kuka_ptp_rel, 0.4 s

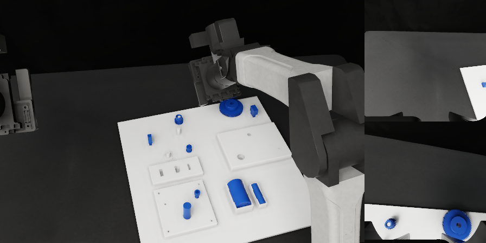R joints 12 117 91 -24 0 0, 501 -145 76, 63 14 -76, 21 -98 -1, 50. L joints 1 73 72 -40 1 -1, 342 251 218, 74 -1 -67, 1 -100 2, 74. Camera -126 4 706, 67 -8 -74, -13 -99 0

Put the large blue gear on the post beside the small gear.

R: PTP_REL {A1 -4.86, A2 1.27, A3 -0.71, A4 0.97, A5 -0.15, A6 0.18}
R: GRIP(47.3)
